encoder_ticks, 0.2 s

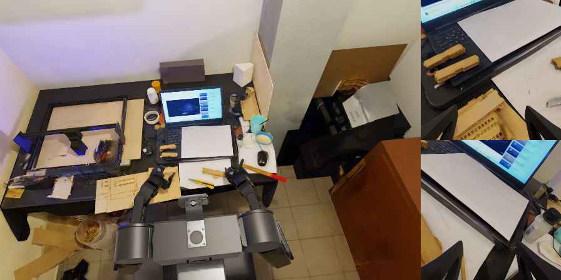R joints 6 19 9 -103 7 15 14, 426 -178 98, 90 33 -27, 42 -81 42, 53. L joints 0 -19 -7 102 17 -25 -36, 426 159 99, 75 -46 -47, -57 -81 -11, 68. Camera -161 -49 1335, 52 -3 -85, -9 -100 -3
2114,2261,2147,879,2129,2219,2211,53,2054,1833,1964,3210,2238,1762,1643,68

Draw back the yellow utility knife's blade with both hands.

2103,2304,2186,889,2178,2254,2168,37,2096,1797,1922,3178,2264,1687,1626,59
